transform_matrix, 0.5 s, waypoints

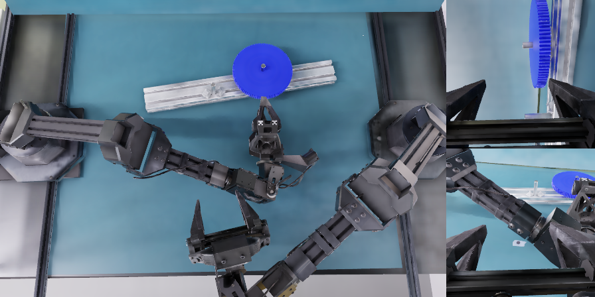R -177 21 190, 94 22 -28, 23 -97 2, 72. L 58 -84 93, 100 -1 -2, -2 0 -100, 72. Camera -296 15 954, 28 0 -96, 0 -100 0
right matrix: 0.263 0.231 0.937 -0.177 0.084 -0.973 0.216 0.021 0.961 0.022 -0.276 0.190; gripper: 0.072
left matrix: -0.006 -0.024 1.000 0.058 -1.000 -0.001 -0.006 -0.084 0.002 -1.000 -0.024 0.093; gripper: 0.072

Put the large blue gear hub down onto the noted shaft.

right matrix: 0.272 0.255 0.928 -0.184 0.072 -0.967 0.245 0.021 0.960 0.000 -0.281 0.207; gripper: 0.073
left matrix: -0.014 -0.025 1.000 0.048 -1.000 0.000 -0.014 -0.085 0.000 -1.000 -0.025 0.095; gripper: 0.073
